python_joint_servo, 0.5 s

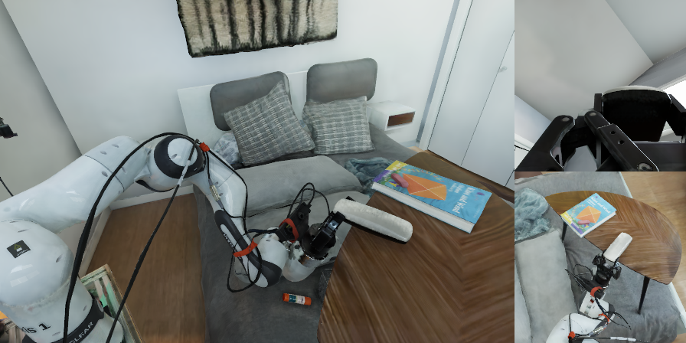R joints 21 78 -38 -96 -96 61 -11, 559 -300 31, 8 -38 92, -98 -20 0, 61. Camera 137 -508 404, 55 66 -51, 74 -67 -6
arm.servo_j([0.360, 1.366, -0.666, -1.669, -1.675, 1.064, -0.185])
arm.gripper.move(0.061)

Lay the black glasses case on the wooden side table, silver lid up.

arm.servo_j([0.357, 1.367, -0.658, -1.667, -1.672, 1.054, -0.182])
arm.gripper.move(0.020)
